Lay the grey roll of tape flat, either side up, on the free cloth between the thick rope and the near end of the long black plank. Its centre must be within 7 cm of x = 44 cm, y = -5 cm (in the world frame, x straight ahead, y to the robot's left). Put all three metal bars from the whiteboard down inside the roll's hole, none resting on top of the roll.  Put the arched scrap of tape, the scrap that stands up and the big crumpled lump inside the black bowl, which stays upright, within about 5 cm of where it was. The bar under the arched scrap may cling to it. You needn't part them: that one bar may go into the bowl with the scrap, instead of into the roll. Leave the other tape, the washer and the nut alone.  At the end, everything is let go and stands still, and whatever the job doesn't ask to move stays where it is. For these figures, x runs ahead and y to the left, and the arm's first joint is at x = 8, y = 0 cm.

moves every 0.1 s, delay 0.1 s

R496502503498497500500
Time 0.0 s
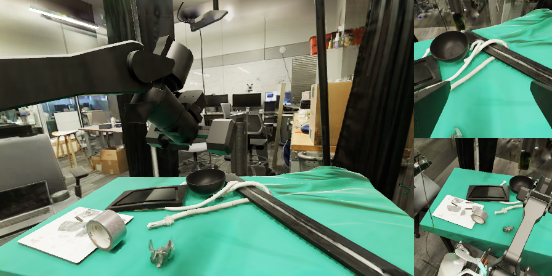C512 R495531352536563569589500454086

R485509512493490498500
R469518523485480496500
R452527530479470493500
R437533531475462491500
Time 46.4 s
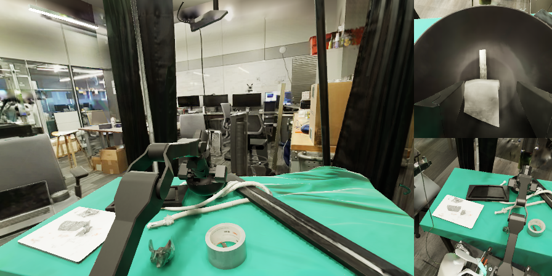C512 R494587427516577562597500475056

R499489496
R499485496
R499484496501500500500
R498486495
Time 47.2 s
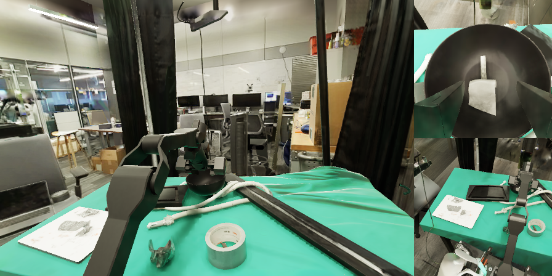C512 R493577424516575564597500476054

R499484497502500499489
R500484497502500499489
R500490498501500500489
R500496499500501500495
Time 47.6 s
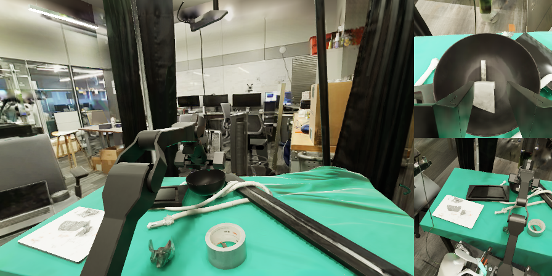C512 R493571423516574565597500476035

R500499499500500500494
hold
hold
hold
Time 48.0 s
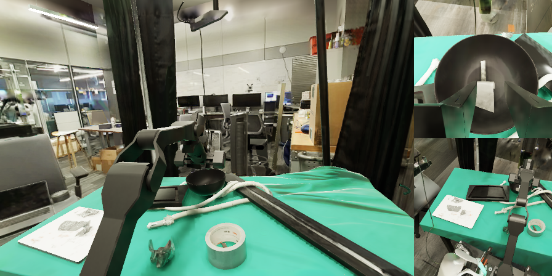C512 R493571423517574565597500475029

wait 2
R491502500499499501500
R466507498496497504500
R431515494491494507500
R402520485486491509500
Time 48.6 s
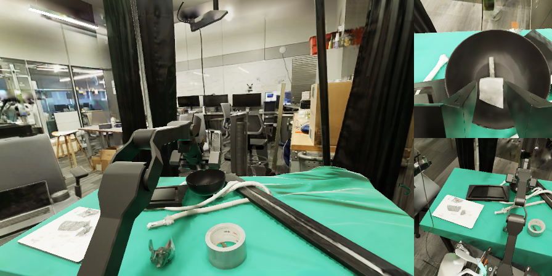C512 R484572422513577563598502478029

R384523471483490509500
R378523455480490508500
R381521441478490506500
R393518432478490503500
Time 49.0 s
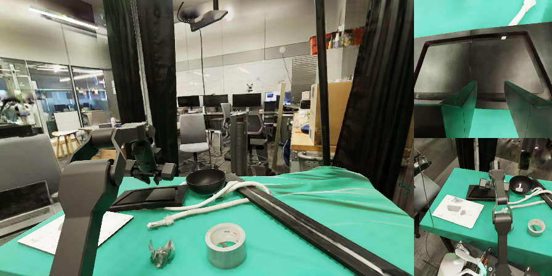C512 R437580409495590543599510490029

R410514429480491500500
R431510433483493498500
R452506445488494497500
R474504465493497497500
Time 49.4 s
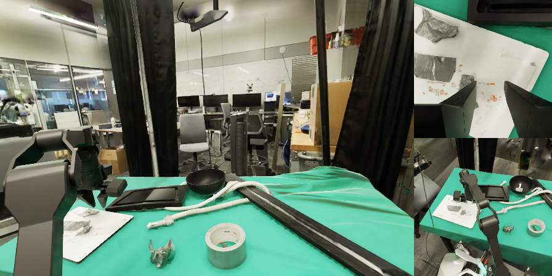C512 R403584383492598518600508499029

R490502486497499499500
R500500498
hold
hold
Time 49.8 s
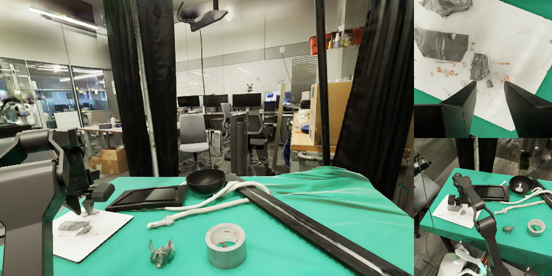C512 R399585377493599514600507501029

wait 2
R499506502
R497512503
R497515504
R497515504499500499500
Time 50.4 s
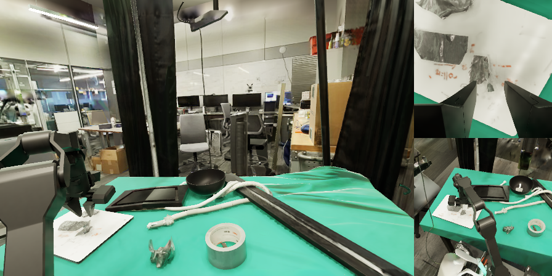C512 R398588378493599514600507501029

R497515504
R498509502
R499508502
R499511501
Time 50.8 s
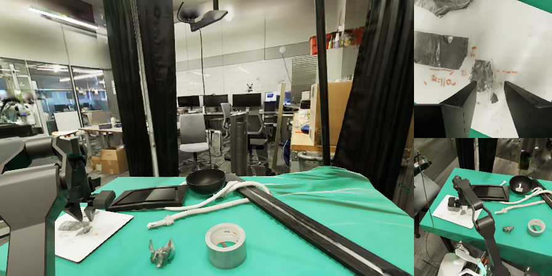C512 R397592379494599513600506501029

R500513501
R500513501
R500511501
R499507500
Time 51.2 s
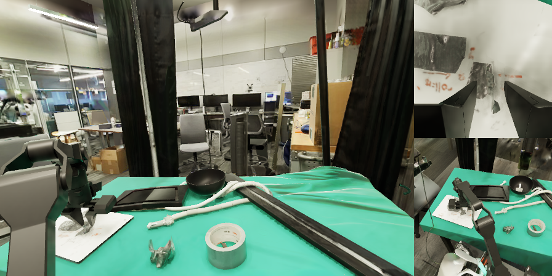C512 R397597379494599513600506501029

R500503500
hold
R501500500500500500494
R501501500499500500494
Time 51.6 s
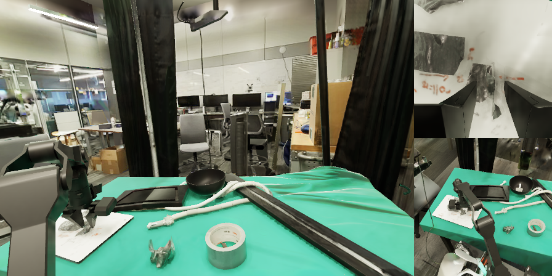C512 R397598379494599513600506501027

R500501500499500500488
R500500500500500500488
R499500500500500500491
R500500500500500500495
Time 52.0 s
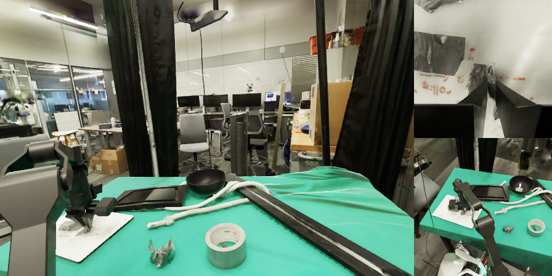C512 R397598379494599512600506501008

R500499500500500500495
hold
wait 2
R501494499500500500504
R502488498
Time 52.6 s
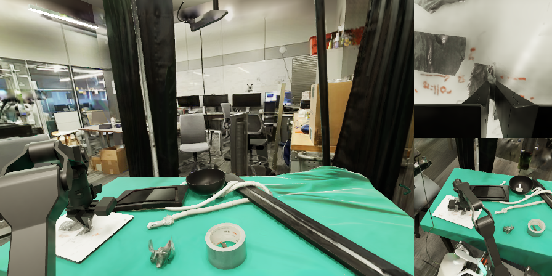C512 R397598379494599512600506501003

R501485497
R501484498
R501485497
R501487498
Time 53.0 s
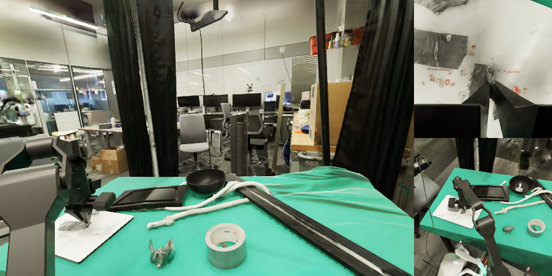C512 R398593378494599512600506501003

R500493499
R500497500
hold
hold
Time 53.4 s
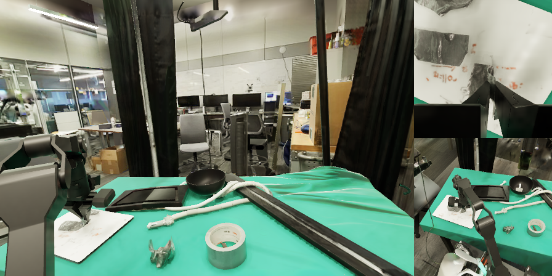C512 R398590378494599512600506501003

R506498509502501501500
R523494532508503503500
R550487560516505504500
R581479580522508503500
R608470586527510500500
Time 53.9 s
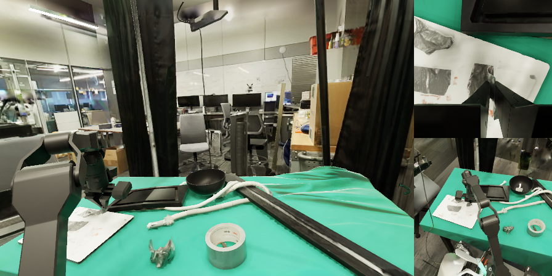C512 R412587394491596527599510497003

R629463578529511496500
R639459562528511491500
R634459541524511488500
R609466522518509489500
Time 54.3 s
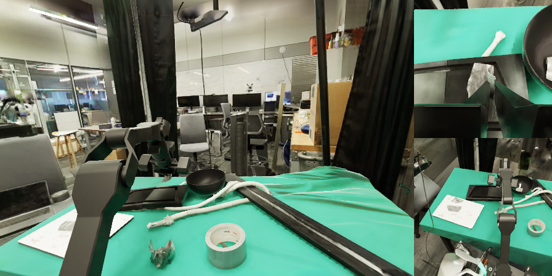C512 R464573422504579561599506485003

R568477509511506492500
R527491502504502496500
R503499501
hold
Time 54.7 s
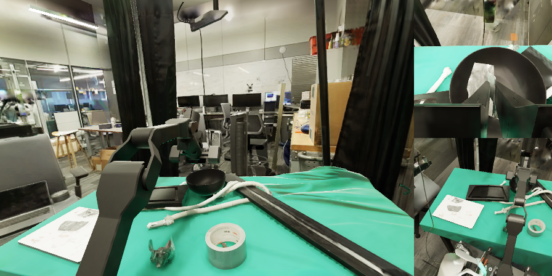C512 R488566426516569570598500479003

hold
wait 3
R501522505497500501500
R504562511492501502500
R504576510490501503500
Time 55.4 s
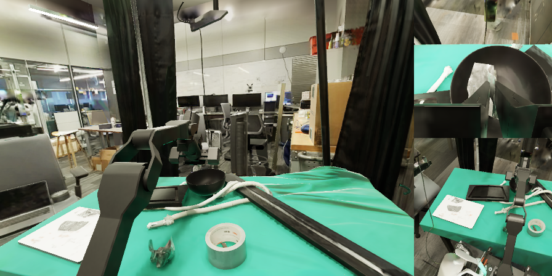C512 R488571427515571569598500479003

R503545505494500502500
R501510501
R501495501
hold
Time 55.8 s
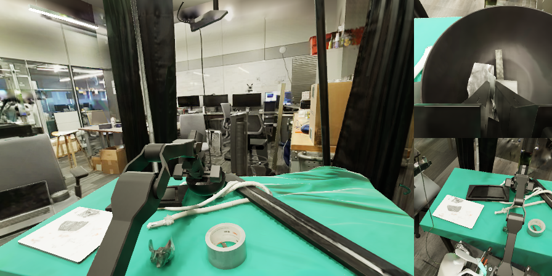C512 R488587429513576563598500479003

hold
R500499500500500500519
R500499500500500500519
R500499499500500500513
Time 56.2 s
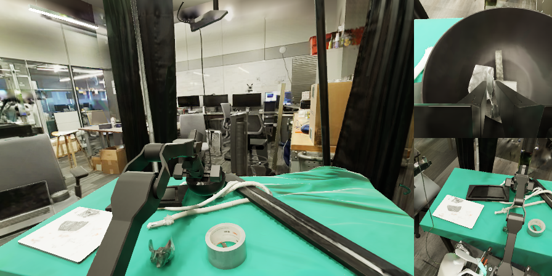C512 R488587429513576563598500479017

R500498499
R499493497
R499487496
R499485496501500499500
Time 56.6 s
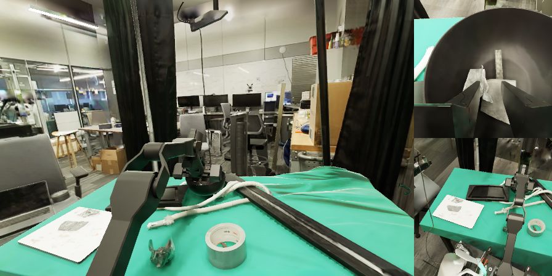C512 R488586428513577563598500479022

R499484496
R500485495
R499484495501501500500
R499485496
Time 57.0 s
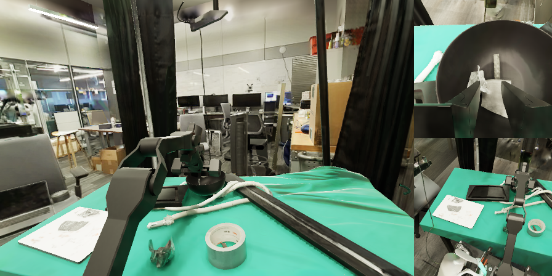C512 R488580426514576564598500479022

R499486497502500500540
R500486497502500500540
R499491498501500500540
R500496499500500500522
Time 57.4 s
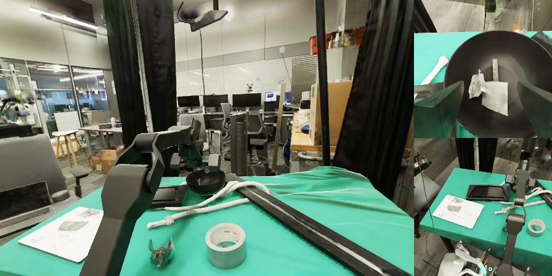C512 R488574425514574566598500479065

R500499500500500500508
hold
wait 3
R499500496499500500500
R496498487497500500500
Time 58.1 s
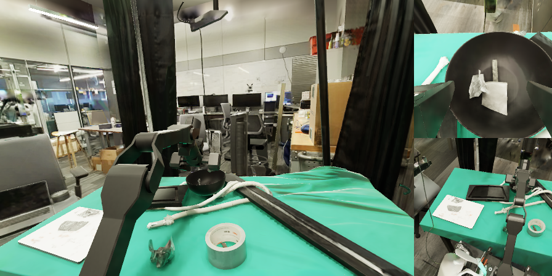C512 R488574425514574565598500479079

R491498474493499501500
R486497460490499502500
R483498447487499503500
R481499436485499503500
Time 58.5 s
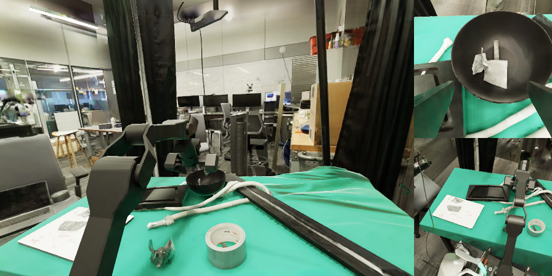C512 R483572413512581557598500480079

R479501427484499503500
R479502420484499503500
R478505417483498503500
R479507417483498503500
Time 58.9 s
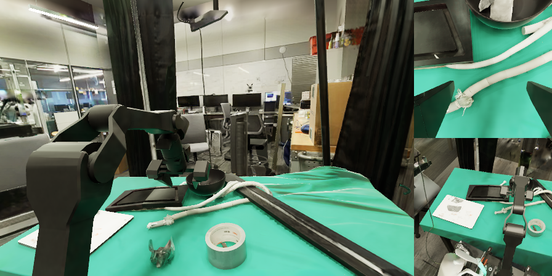C512 R475572384507592539598500481079

R481509420484499503500
R484510427486499503500
R486509439489499502500
R490508453492499501500
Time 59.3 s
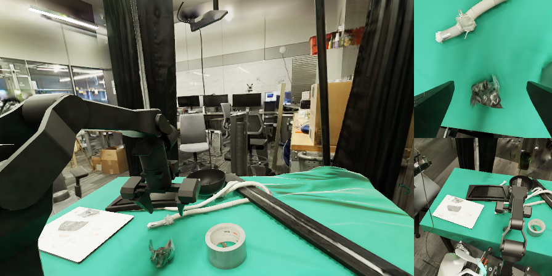C512 R467574353503598519598501483079

R494504472495500501500
R498502489
R499500498
hold
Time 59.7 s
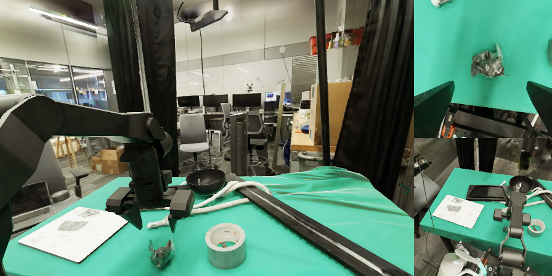C512 R465576343501599513599501483079

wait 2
R500506501500493499507
R500512502500487497507
R500510502500489498500
R499510502500489498500
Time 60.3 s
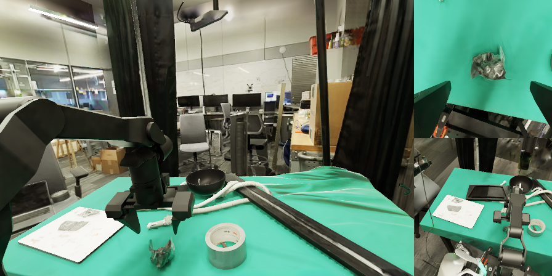C512 R465578344501599513600499494086

R499512502500486498500
R499510501499488498500
R499510502499489499500
R499513503500487498500
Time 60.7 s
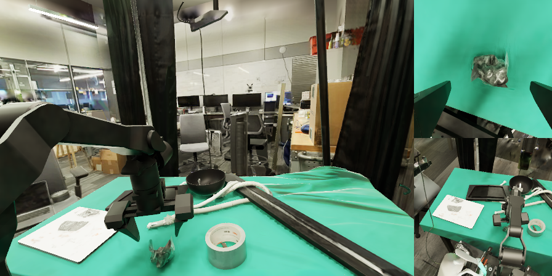C512 R464582344501599513600497510086

R499511502500489498500
R500510501500495499500
R500512501
R500516501
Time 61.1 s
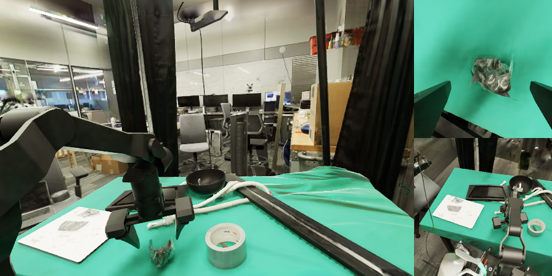C512 R464586345501599513598496521086

R500515501
R500514501
R500513501
R500512500
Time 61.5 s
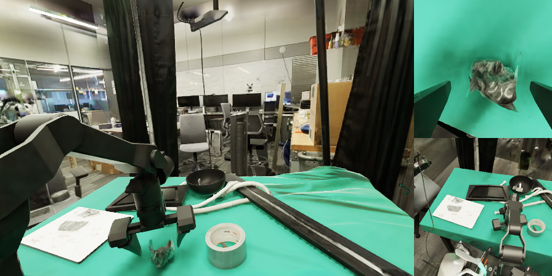C512 R464592345502599513598496521086

R500509500
R500505500
hold
R500501500499500500493
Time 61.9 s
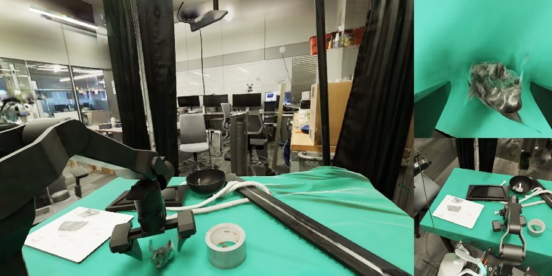C512 R464595345502599513598496521086

R499500500499500500493
R500500500500500500486
R500500500500500500486
R500501500500500500486
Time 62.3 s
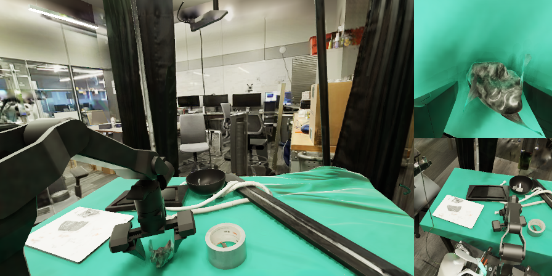C512 R464595345501599513598496521065

R500499500500500500486
R500500499500500500493
R500500500500500500486
R500500500500500500486
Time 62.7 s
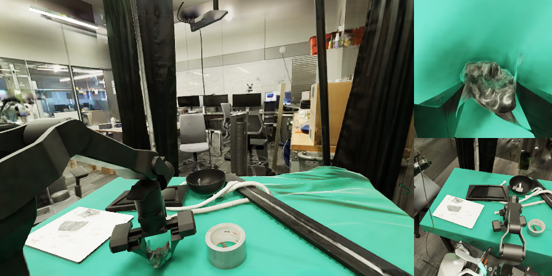C512 R464595345502599513598496521051

R500500500500500500486
R500500500500500500486
R500500501500500500493
R500500500500500500493
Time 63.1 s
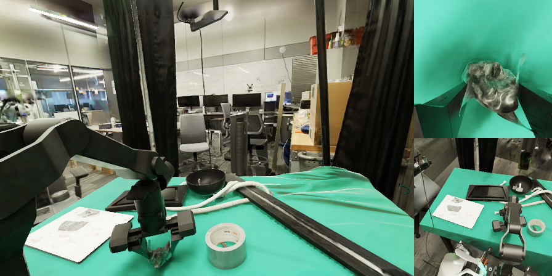C512 R464595345501599513598496521046

R500494499500500500493
R499488497
R499485498
R500485497
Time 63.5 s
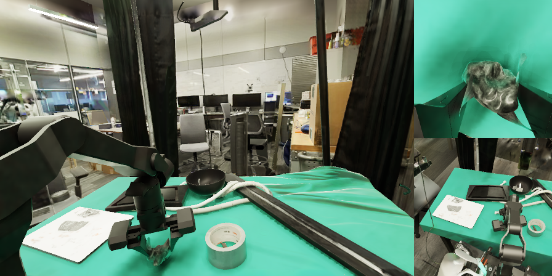C512 R464592344501599513598496521046

R500485497
R499487498
R499493499
hold
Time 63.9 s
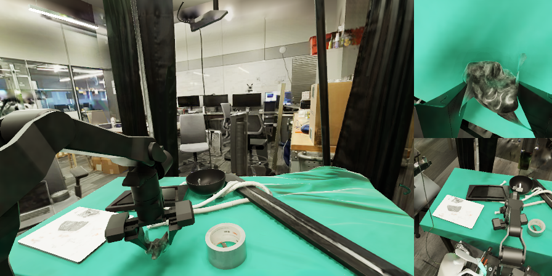C512 R464587343501599513598496521046

hold
hold
R501499504
R504497513503502500490
R507492527506504500490
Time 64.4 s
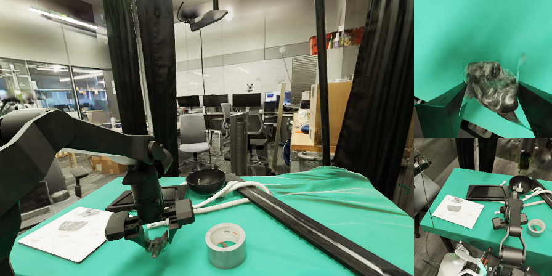C512 R464587345502599513598496521046

R511488541509506499490
R514486553511507499490
R517484561513508500490
R520482567515509500490
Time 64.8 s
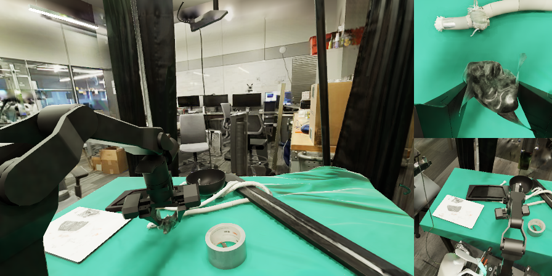C512 R469582362504597526599493512046

R522482570516510500490
R524483572516511500490
R525483571517510501490
R527483567517510501490
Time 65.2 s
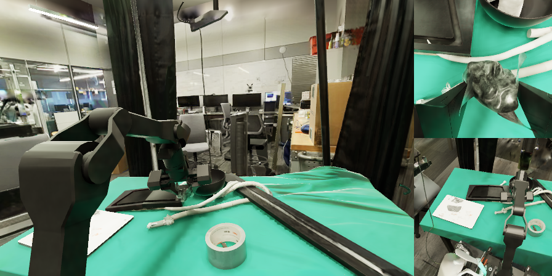C512 R478576390509589545600492496046

R526485562517509501490
R525487556516509502490
R523489549514508502490
R521491540512507501490
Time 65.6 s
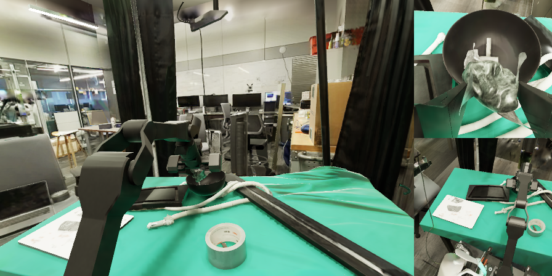C512 R489572414515577562598495482046

R516493532510505501490
R512495523508503501490
R507496513505502501490
R503499505
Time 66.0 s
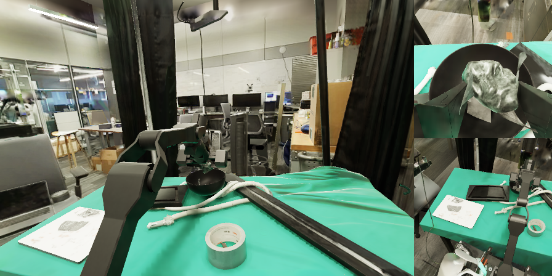C512 R495569426519569570597499475046

hold
hold
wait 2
R500516504498500500490
R501546510494500501490
